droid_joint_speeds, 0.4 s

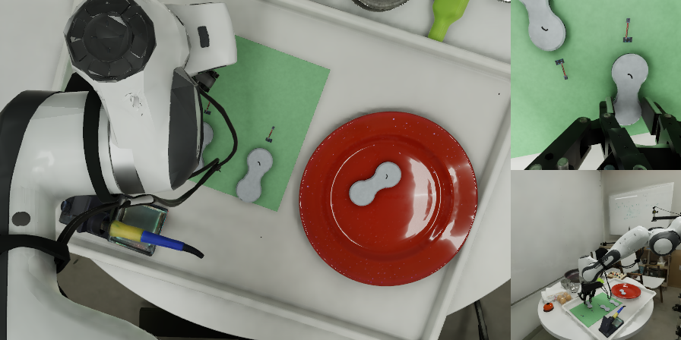R joints 10 72 -6 -58 7 130 38, 754 90 34, 0 0 -100, 54 84 0, 34. Camera 725 -34 855, -15 2 -99, 2 -100 -3

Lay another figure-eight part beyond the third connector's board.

[-0.02, 0.04, 0.02, 0.05, -0.02, 0.00, -0.03, 0.99]
